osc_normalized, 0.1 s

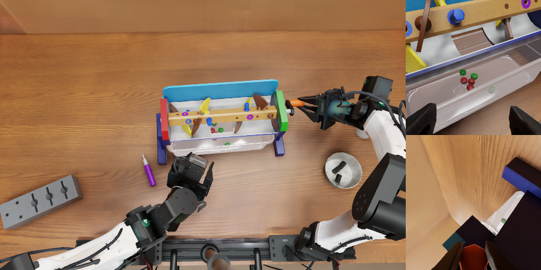R 393 -259 151, 51 66 -55, -70 -5 -71, 21. L 223 40 155, 83 -40 -39, -44 -90 0, 60. Camera 29 40 917, 33 -1 -94, -2 -100 1

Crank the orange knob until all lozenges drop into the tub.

[0.003, -0.001, 0.076, -0.003, -0.011, 0.000, 0.79, 0.000, 0.000, 0.000, 0.000, 0.000, 0.000, -0.25]
